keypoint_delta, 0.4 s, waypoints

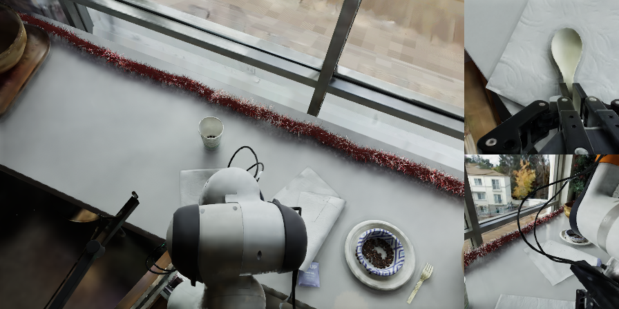R -56 1250 329, -22 90 37, 86 0 51, 10. Camera 1270, 1 89 45, 100 -1 0

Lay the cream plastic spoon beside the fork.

R500448526509500506492500495
